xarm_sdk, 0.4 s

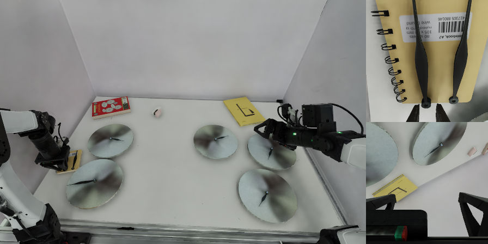R 343 -276 184, 65 45 -61, -9 85 52, 96. L 257 505 33, -4 -1 -100, 22 -98 0, 20. Camera -148 9 691, 73 3 -69, 5 -100 1
right.set_servo_cartesian([342.5, -275.9, 183.9, 139.5, 36.6, 159.1])
right.set_gripper_position(850)
left.set_servo_cartesian([257.5, 505.4, 33.0, 179.9, 2.1, 12.6])
left.set_gripper_position(176)

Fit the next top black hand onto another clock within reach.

right.set_servo_cartesian([342.6, -275.9, 184.1, 139.4, 36.6, 159.1])
left.set_servo_cartesian([258.5, 507.1, 29.5, 180.0, 1.7, 12.7])
left.set_gripper_position(166)
